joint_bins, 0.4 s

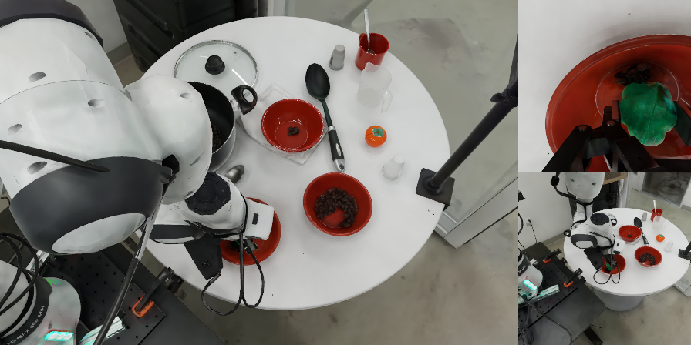R joints -38 38 17 -150 20 199 -30, 389 -153 38, 18 -1 -98, 26 97 4, 52. Camera 181 -385 950, 35 30 -89, 65 -76 0

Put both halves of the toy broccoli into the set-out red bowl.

127 128 128 128 127 129 128 31
